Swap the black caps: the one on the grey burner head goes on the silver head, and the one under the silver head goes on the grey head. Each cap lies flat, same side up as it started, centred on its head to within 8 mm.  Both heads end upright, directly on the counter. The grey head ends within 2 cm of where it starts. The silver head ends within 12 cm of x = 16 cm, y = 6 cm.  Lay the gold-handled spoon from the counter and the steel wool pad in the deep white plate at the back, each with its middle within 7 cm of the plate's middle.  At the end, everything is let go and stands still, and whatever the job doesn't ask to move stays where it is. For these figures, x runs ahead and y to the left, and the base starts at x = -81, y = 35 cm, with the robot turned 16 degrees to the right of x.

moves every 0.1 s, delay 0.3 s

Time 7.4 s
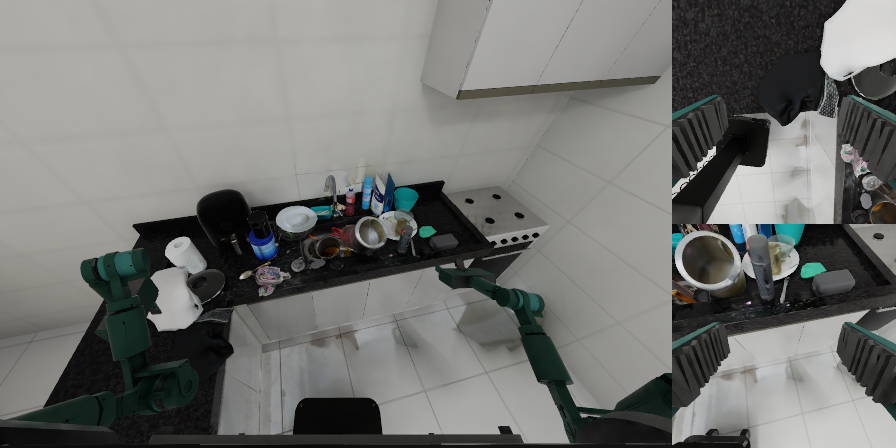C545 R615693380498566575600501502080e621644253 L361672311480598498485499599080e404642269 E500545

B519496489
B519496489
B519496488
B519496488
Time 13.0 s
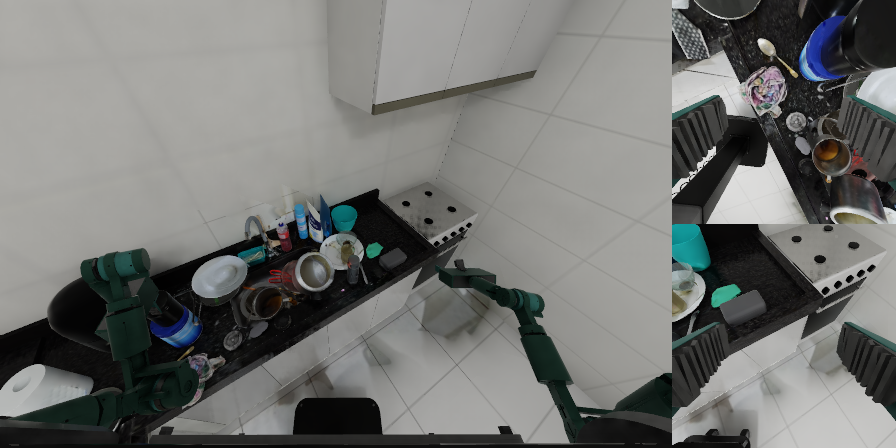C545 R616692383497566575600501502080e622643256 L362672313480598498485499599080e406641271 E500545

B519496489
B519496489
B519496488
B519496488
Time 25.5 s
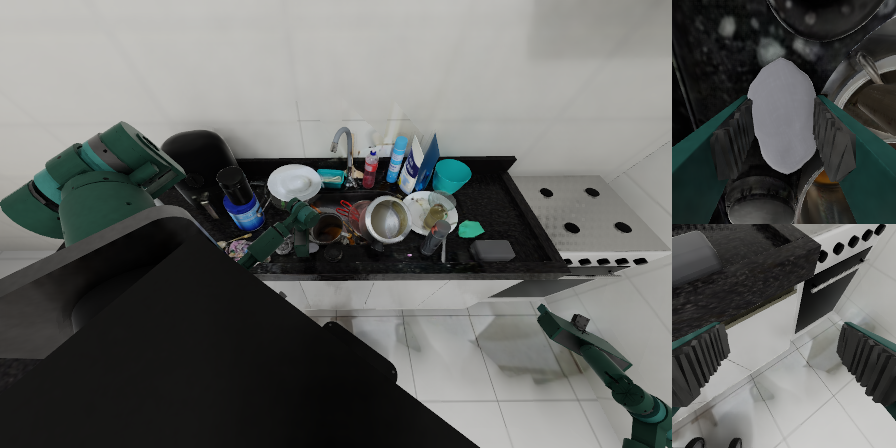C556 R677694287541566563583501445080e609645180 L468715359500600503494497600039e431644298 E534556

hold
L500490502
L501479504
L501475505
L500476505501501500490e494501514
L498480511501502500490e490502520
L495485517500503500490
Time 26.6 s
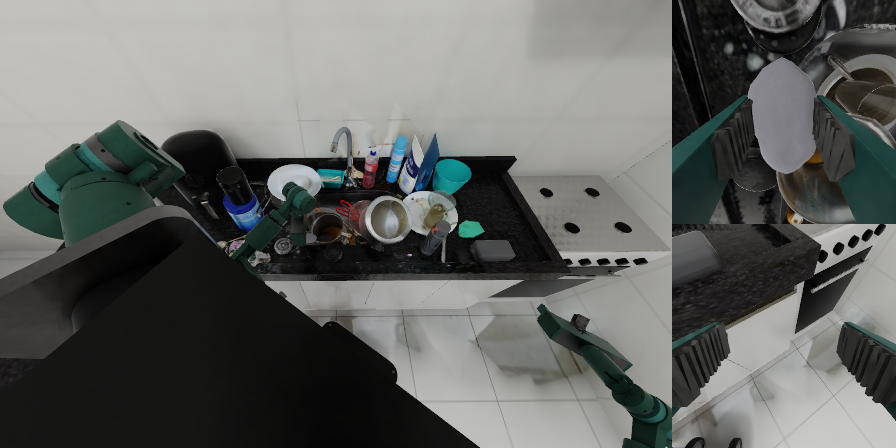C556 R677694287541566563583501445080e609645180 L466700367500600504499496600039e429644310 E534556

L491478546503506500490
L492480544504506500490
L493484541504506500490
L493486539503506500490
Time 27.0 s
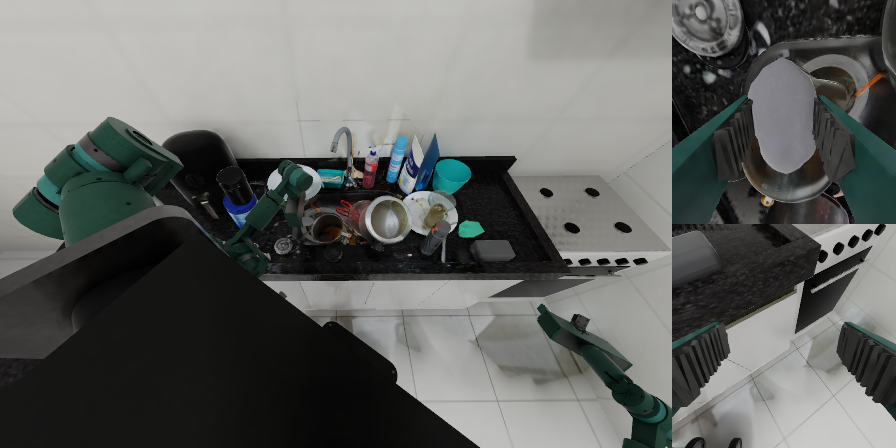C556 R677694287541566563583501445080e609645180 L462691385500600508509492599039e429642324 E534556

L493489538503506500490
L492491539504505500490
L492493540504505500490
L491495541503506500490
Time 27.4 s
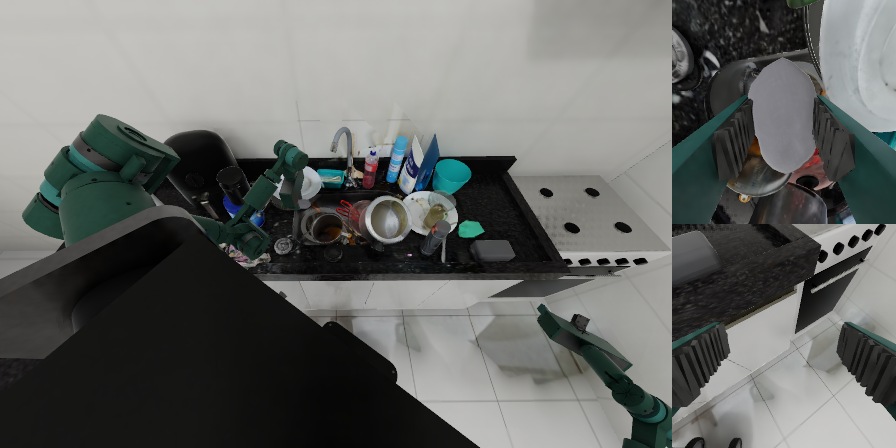C556 R677694287541566563583501445080e609645180 L459685402500599512518488598039e427638337 E534556

L491496542503506500490
L491497543503506500490
L492497543503506499490
L491497544503506499490
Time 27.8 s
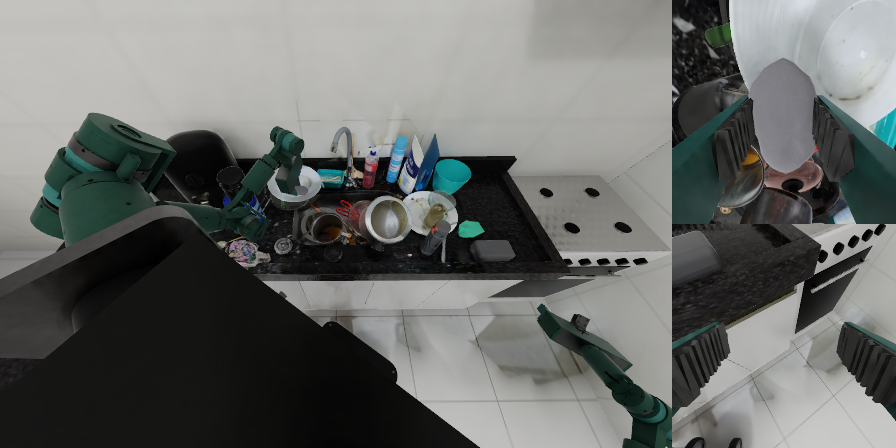C556 R677694287541566563583501445080e609645180 L455683420502598518527483595038e425633349 E534556

L491498543502506500490
L492499542502506500490
L495513525501503500490
L498525508500501500490
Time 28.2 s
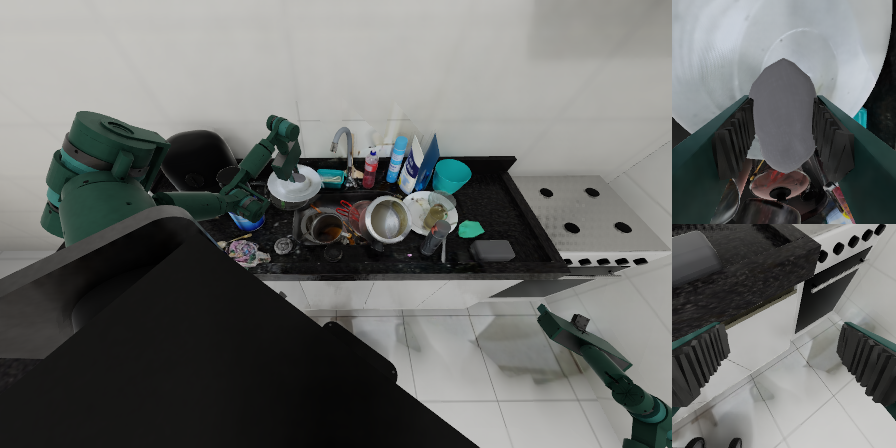C556 R677694287541566563583501445080e609645180 L452682438505598521537479591038e424626359 E534556

L499529501
L498528500
L498521500
L499515500500499500504
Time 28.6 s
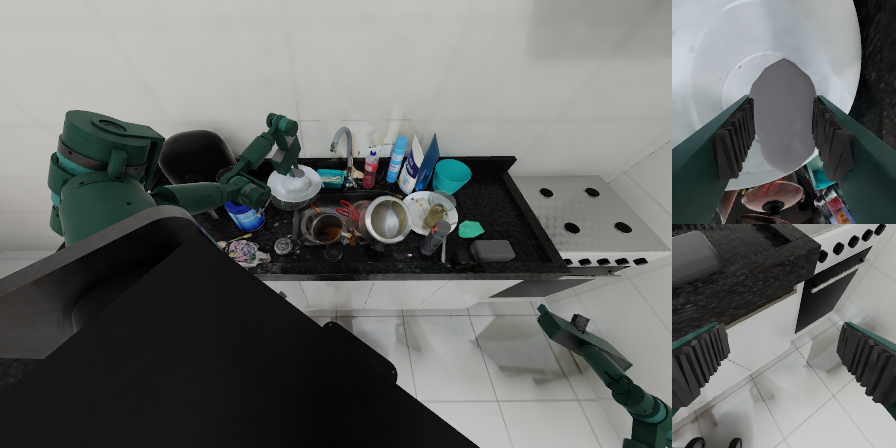C556 R677694287541566563583501445080e609645180 L451690446506597523540477589038e424622364 E534556

L499511500
L499508500500500500490
L500505499
L500502499499500500504
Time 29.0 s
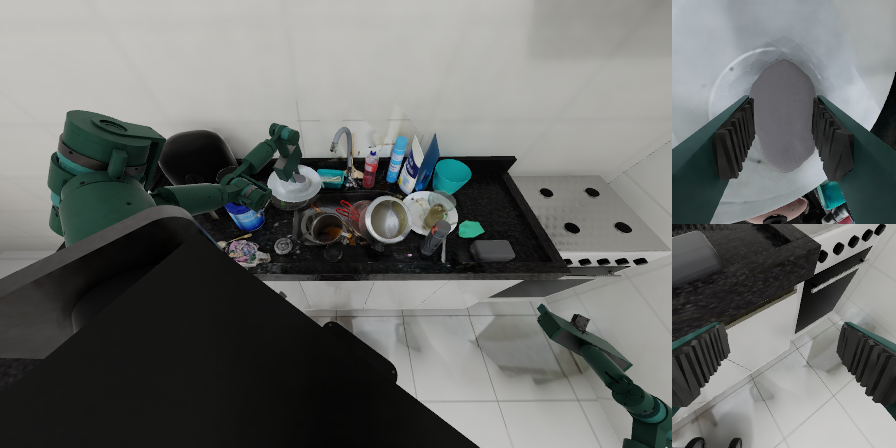C556 R677693287541566563583501445080e609645180 L451697446506597523540477589038e425623363 E534556

L499500500499500500518
L499500500500500500517
L499500500500499500510
hold
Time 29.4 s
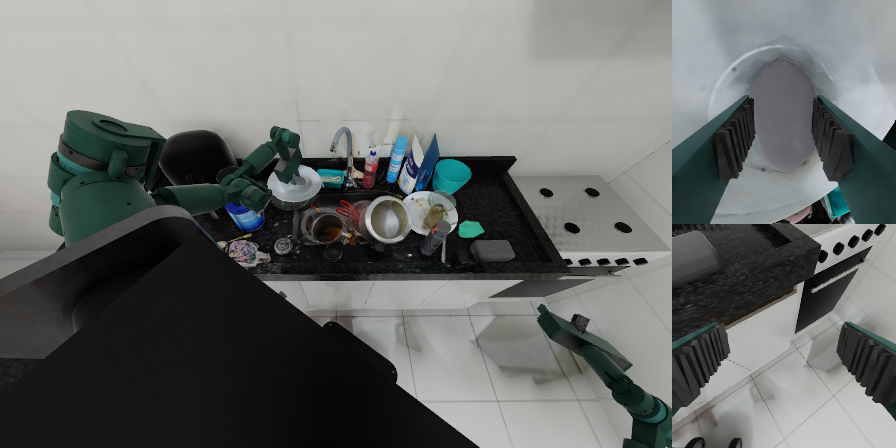C556 R677693287541566563583501445080e609645180 L450699446506597522540478589045e425623363 E534556

hold
hold
hold
hold
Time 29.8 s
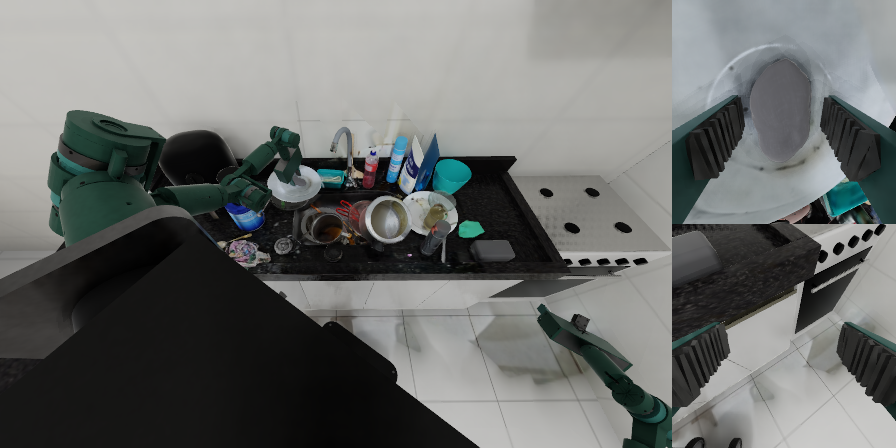C556 R677693287541566563583501445080e609645180 L451699446506597522540478589055e425623363 E534556

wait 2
L500487501
L499474501
L499466500501500500464
L500461500501500500464
L491472484500497500473
L481485467499494500485
L478494454498492501495
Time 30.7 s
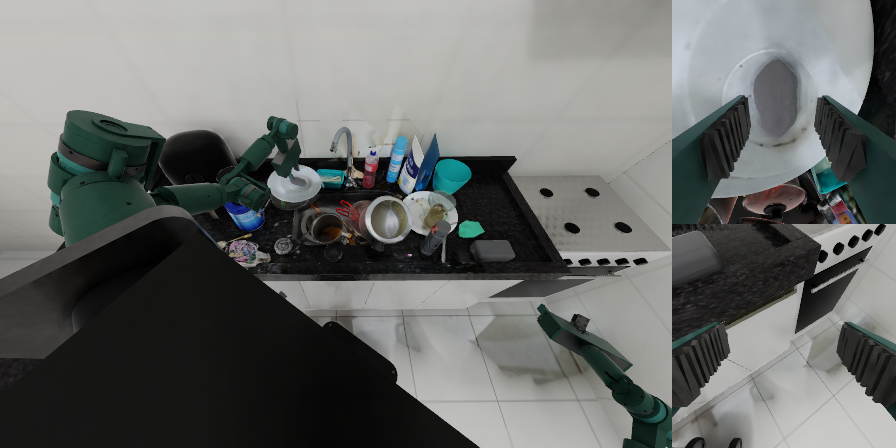C556 R677693287541566563583501445080e609645180 L450685445506597522539478589034e423624362 E534556

L479496447498490501500
L482499443498490500500
L485500442498489500500
L488500442498488501500
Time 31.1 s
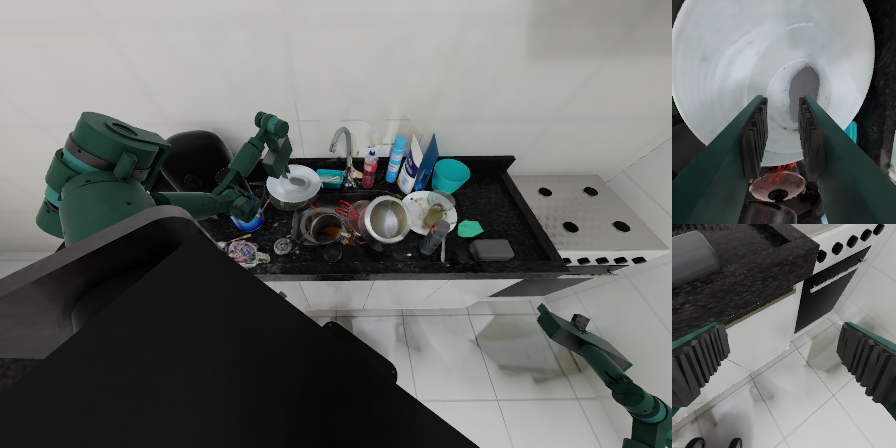C556 R677693287541566563583501445080e609645180 L442679428503598521528479594021e417631352 E534556

L490502441498487501500e504519455
L490502443498487500500e506517455
L490502444497487500500
L487503448497488500500
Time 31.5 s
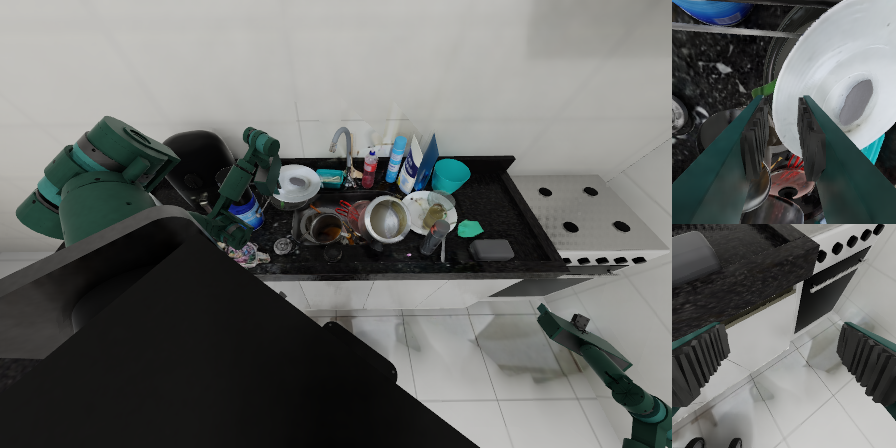C556 R677693287541566563583501445080e609645180 L437678403499598519510481598020e413639335 E534556

L485503452498488499500
L480504454498488499500
L475504456497488500500
L469505462497489499500e492501462
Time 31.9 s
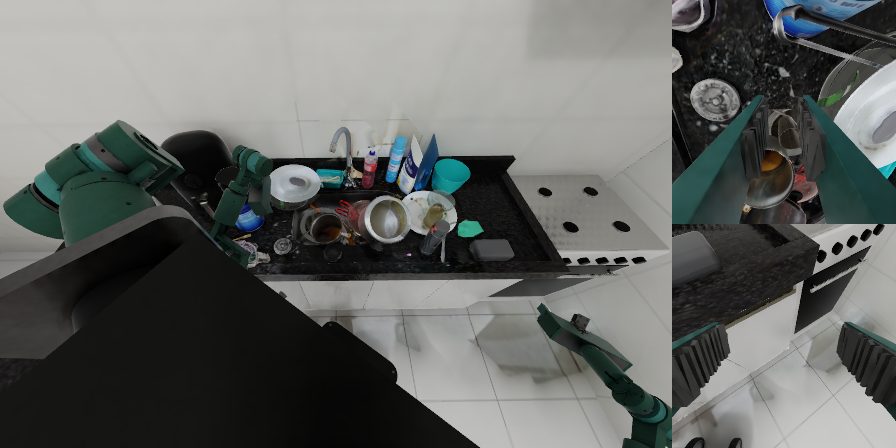C556 R677693287541566563583501445080e609645180 L432679381497599515490485598020e414644317 E534556

L464507468498490499500e489499463
L458509474497491499500
L453510480497492499500
L452511488498494499500
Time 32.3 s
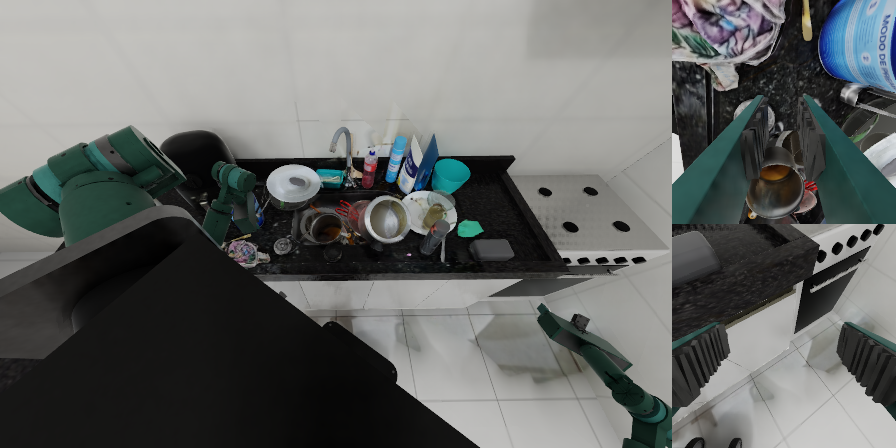C556 R677693287541566563583501445080e609645180 L418681364496599511473489596020e409644301 E534556

L452512494498495499500
L452515500498496499500
L452517505498496499500
L459521512498497499500
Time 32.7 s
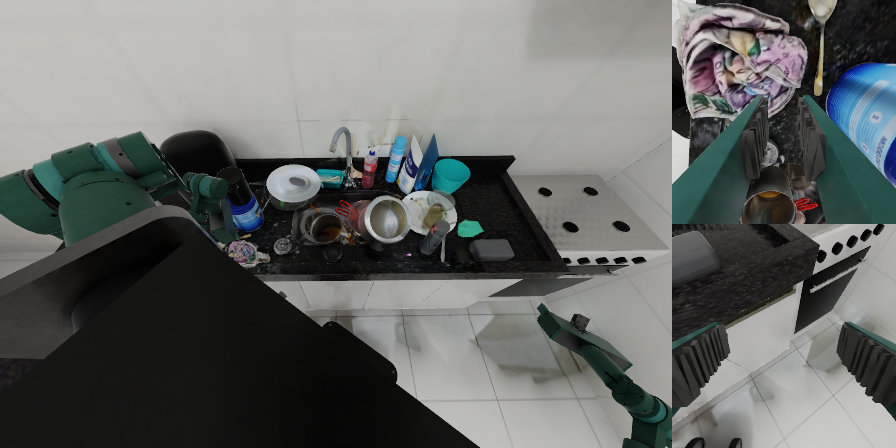C556 R677693287541566563583501445080e609645180 L399686358497600506464493593020e399642293 E534556

L466525517498498499500
L481524518
L495523519499500499500
L504522515
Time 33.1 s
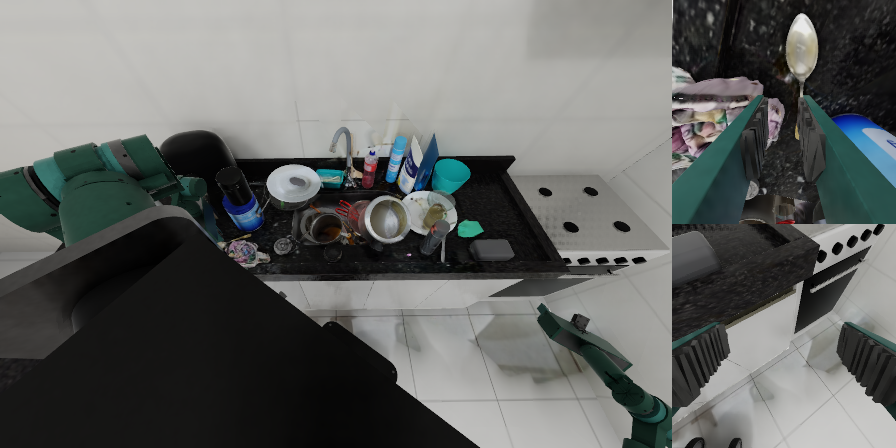C556 R677693288541566563583501445080e609645180 L381695362499600503460497591020e391640295 E534556

L509520512
L509516508499500500500e512505508
L507513503e510504505
L503506501
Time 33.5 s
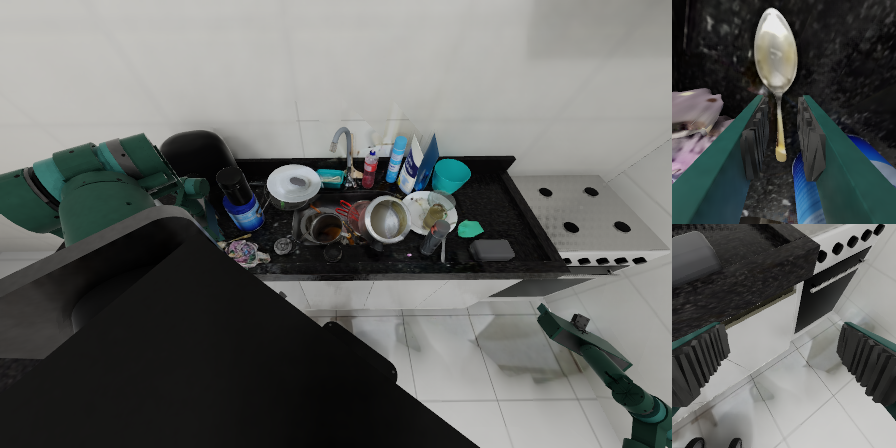C556 R677693287541566563583501445080e609645180 L380705369499600502459498591020e391640300 E534556

hold
hold
hold
L504506499500499500500
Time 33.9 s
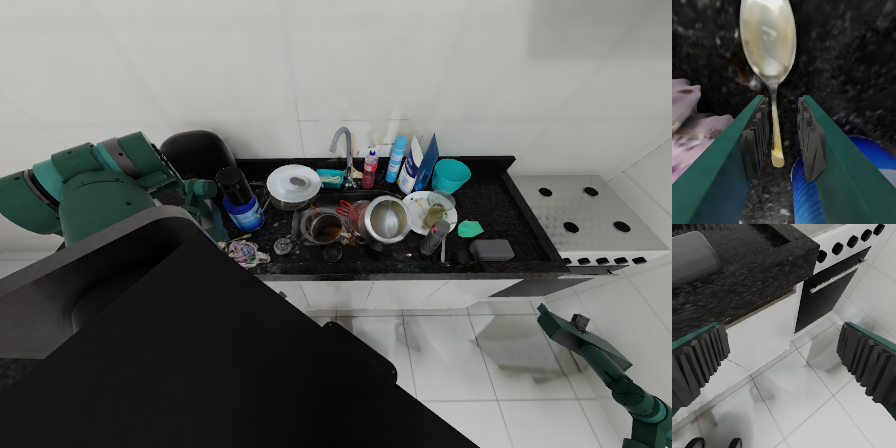C556 R677693287541566563583501445080e609645180 L382708370499600500459499591020e394641301 E534556

L508511497500498500500
L507511497
L504511499500499499500
L501509500
L500508499
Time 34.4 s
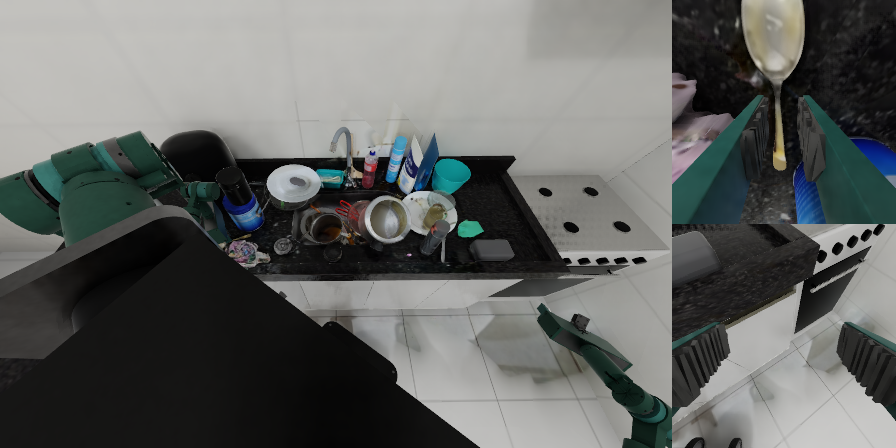C556 R677693287541566563583501445080e609645180 L384711369499600501458499591020e395642301 E534556

L500505500
hold
hold
hold
